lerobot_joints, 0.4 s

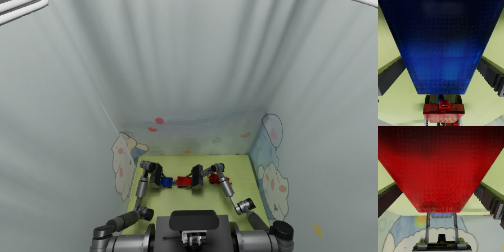R joints 138 -98 -110 -55 44 86 118, 430 24 48, 4 62 -79, -100 7 0, 75. L joints -114 -105 102 -91 -12 113 -109, 437 200 37, -1 -34 -94, 100 -6 1, 74. Camera -62 15 1271, 66 -2 -75, -3 -100 0
{"right_j1.pos": 138.4, "right_j2.pos": -97.7, "right_j3.pos": -110.1, "right_j4.pos": -55.3, "right_j5.pos": 44.4, "right_j6.pos": 85.7, "right_j7.pos": 117.9, "right_grip.pos": 82, "left_j1.pos": -114.3, "left_j2.pos": -104.8, "left_j3.pos": 102.3, "left_j4.pos": -91.4, "left_j5.pos": -12.3, "left_j6.pos": 113.0, "left_j7.pos": -109.0, "left_grip.pos": 80}

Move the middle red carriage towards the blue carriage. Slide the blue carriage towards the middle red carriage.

{"right_j1.pos": 139.0, "right_j2.pos": -98.2, "right_j3.pos": -110.8, "right_j4.pos": -54.7, "right_j5.pos": 43.4, "right_j6.pos": 85.7, "right_j7.pos": 118.5, "right_grip.pos": 65, "left_j1.pos": -114.1, "left_j2.pos": -105.2, "left_j3.pos": 102.8, "left_j4.pos": -91.4, "left_j5.pos": -11.8, "left_j6.pos": 112.9, "left_j7.pos": -109.3, "left_grip.pos": 65}
